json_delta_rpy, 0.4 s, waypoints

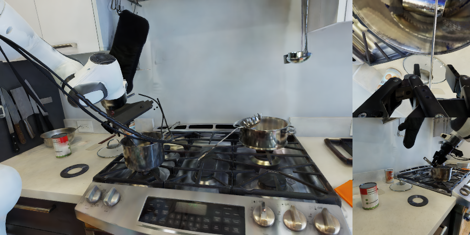R 496 120 173, 39 42 -82, -92 26 -31, 41. Camera -10 -569 426, 76 60 -25, 60 -79 -9

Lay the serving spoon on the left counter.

{"arm": {"position": {"x": 4.8, "y": 3.2, "z": 0.3}, "rotation": {"roll": 0.1, "pitch": 0.1, "yaw": 0.3}, "grip": 0.45}}
